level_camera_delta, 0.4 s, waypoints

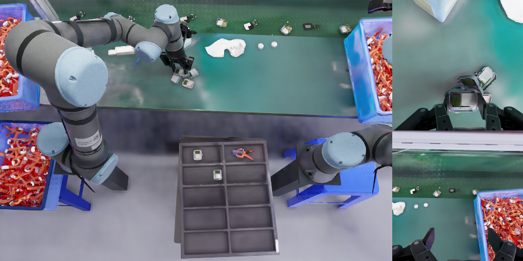R 572 699 623, 3 87 49, 100 -1 -4, 88. L -56 1087 643, 11 99 -10, 95 -13 -29, 49. Camera 1134, 1 95 32, 100 -1 0

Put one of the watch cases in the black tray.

R457522500496505501463 L503474483502506500485
